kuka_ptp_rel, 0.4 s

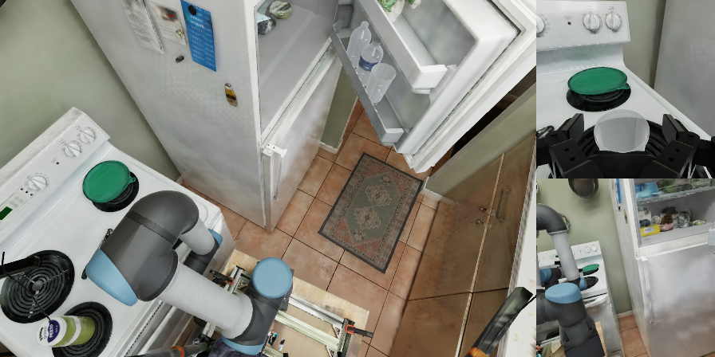R joints -105 -53 144 -250 -117 9, 103 480 125, 65 69 -32, 73 -68 1, 85. Camera -115 -13 1074, 44 10 -89, 22 -98 0

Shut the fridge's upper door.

PTP_REL {A1 0.25, A2 -1.81, A3 0.44, A4 1.42, A5 -0.23, A6 0.10}
GRIP(84.7)
